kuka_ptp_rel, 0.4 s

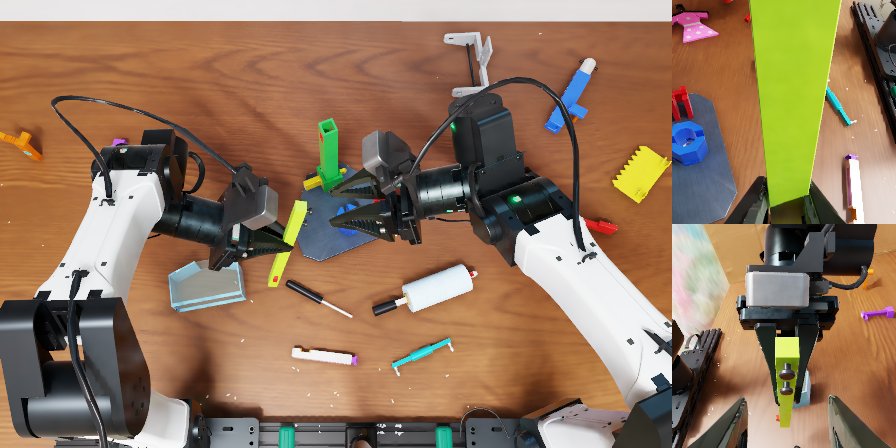R joints 25 86 62 -16 -65 -26, 276 33 272, -6 96 -27, 98 1 -18, 36. L joints 1 96 66 -73 61 91, 258 109 186, -8 -87 -49, -98 -1 20, 14. Camera 29 36 909, 33 0 -94, 0 -100 0

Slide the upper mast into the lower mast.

R: PTP_REL {A1 -0.08, A2 0.36, A3 0.31, A4 -0.57, A5 -0.20, A6 -0.26}
R: GRIP(35.7)
L: PTP_REL {A1 0.00, A2 0.01, A3 0.03, A4 -0.21, A5 0.00, A6 0.02}
L: GRIP(0.0)
